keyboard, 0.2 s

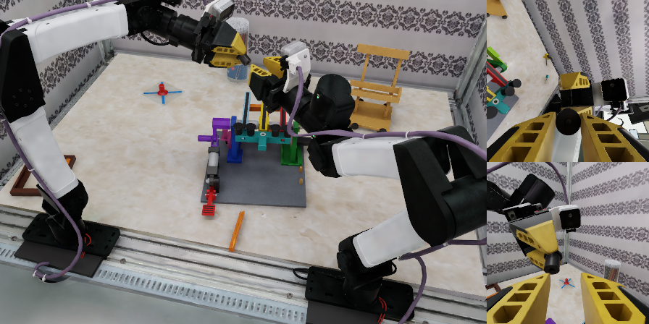R 32 439 715, -61 -25 75, 78 -4 63, 29. L -11 425 734, 92 30 -25, 17 -89 -43, 23. Camera 755, 0 70 71, 100 1 0

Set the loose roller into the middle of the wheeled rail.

R> d13 f13 w13 k5 e3 l1 L> d6 f12 w1 i5 e1 j2 x23
